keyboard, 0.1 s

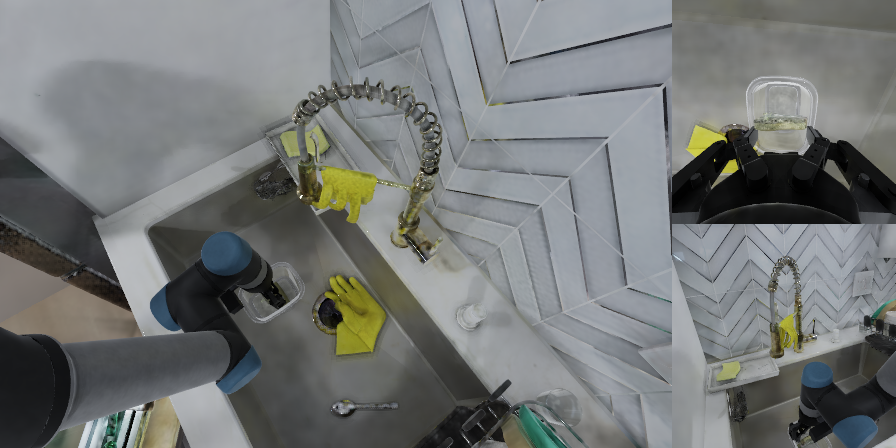R -158 866 261, 11 99 9, -62 0 78, 76. Camera 727, 0 89 45, 100 0 0

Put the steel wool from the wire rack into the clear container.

> r11 z9
